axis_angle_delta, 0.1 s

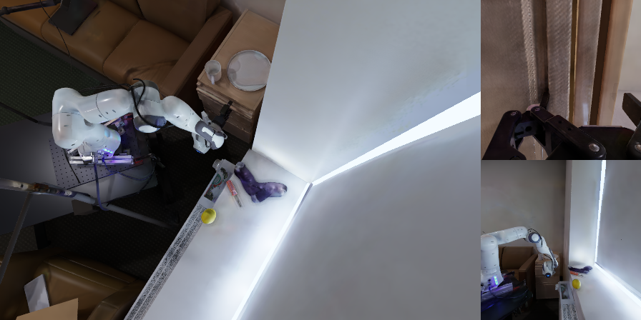R 702 39 -49, 77 63 -8, 6 5 100, 89. Camera 535 -617 1452, 7 21 -98, 95 -32 0

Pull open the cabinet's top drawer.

position: -3.2 -2.0 4.1; rotation: 0.65 -0.75 0.14 3.4
